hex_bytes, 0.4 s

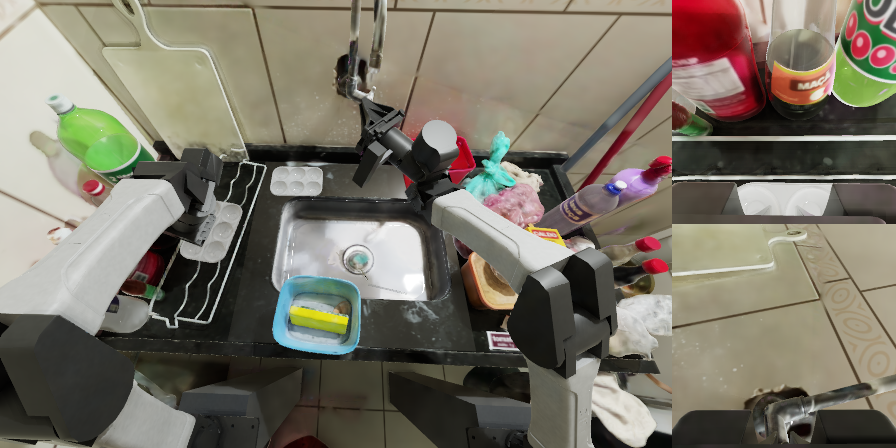R 63 358 468, -73 -16 67, 23 -97 1, 9. L -315 525 231, -63 77 9, 17 3 99, 19. Camera 625, 0 89 45, 100 0 0

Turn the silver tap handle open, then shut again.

80281D80680C8039F9FFF8727FC9157F480380CFFF
